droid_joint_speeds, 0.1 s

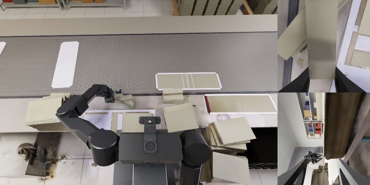R joints 39 0 -28 -95 -110 29 55, 171 -284 72, 92 39 0, 0 0 -100, 50. L joints 57 -46 -74 74 52 -49 -52, 452 255 90, 6 -25 -97, -98 -20 -1, 37. Camera -159 43 1249, 50 0 -86, 0 -100 -1

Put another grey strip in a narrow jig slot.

[0.00, -0.01, 0.00, -0.02, 0.01, 0.00, 0.00, 0.50, -0.35, -0.28, 0.10, 0.75, 0.30, 1.11, -0.34, 0.74]
